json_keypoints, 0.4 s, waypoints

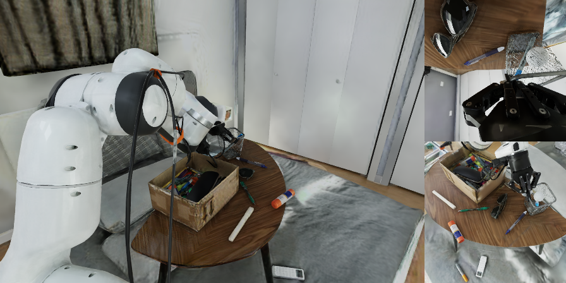R 771 136 100, 66 -27 -70, 48 87 12, 5. Camera -49 -351 583, 72 53 -45, 57 -82 -5
{"arm": {"points": [692.0, 168.1, 184.8, 764.9, 124.9, 98.9, 777.1, 147.0, 101.9]}}

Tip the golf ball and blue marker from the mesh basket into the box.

{"arm": {"points": [690.7, 166.4, 209.1, 763.9, 126.2, 122.3, 773.6, 144.0, 124.6]}}
